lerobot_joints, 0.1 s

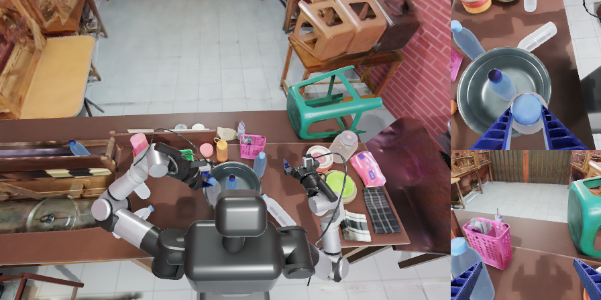R joints 3 -38 -31 -136 -60 56 -94, 444 -322 275, 94 25 -24, 26 -96 0, 103. L joints -65 79 -17 -119 125 79 115, 287 81 358, 0 -70 -72, -100 0 0, 33. Camera -159 10 1339, 52 1 -85, -2 -100 -2
{"right_j1.pos": 3.1, "right_j2.pos": -37.9, "right_j3.pos": -30.8, "right_j4.pos": -136.1, "right_j5.pos": -60.0, "right_j6.pos": 56.2, "right_j7.pos": -94.2, "right_grip.pos": 100, "left_j1.pos": -65.0, "left_j2.pos": 78.9, "left_j3.pos": -17.4, "left_j4.pos": -119.0, "left_j5.pos": 125.2, "left_j6.pos": 79.4, "left_j7.pos": 114.6, "left_grip.pos": 32}

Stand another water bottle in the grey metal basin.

{"right_j1.pos": 3.1, "right_j2.pos": -37.9, "right_j3.pos": -30.8, "right_j4.pos": -136.1, "right_j5.pos": -60.0, "right_j6.pos": 56.2, "right_j7.pos": -94.2, "right_grip.pos": 100, "left_j1.pos": -65.2, "left_j2.pos": 77.4, "left_j3.pos": -19.1, "left_j4.pos": -119.6, "left_j5.pos": 123.3, "left_j6.pos": 78.3, "left_j7.pos": 113.9, "left_grip.pos": 14}
